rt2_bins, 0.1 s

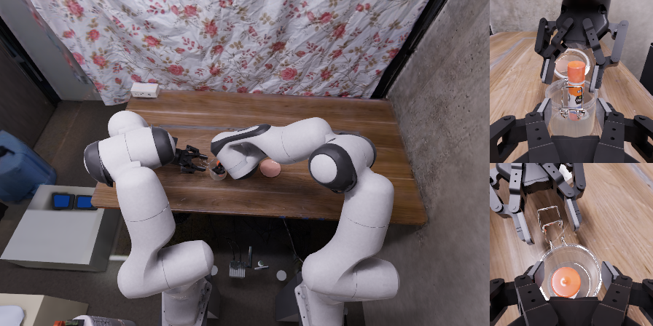R 498 169 91, 24 58 -78, 93 -38 0, 64. L 495 236 92, -4 -95 -30, -100 4 0, 50. Camera -146 45 1141, 53 0 -85, 4 -100 2

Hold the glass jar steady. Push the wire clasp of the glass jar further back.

0 128 128 128 128 128 128 62 128 128 128 128 128 128 104
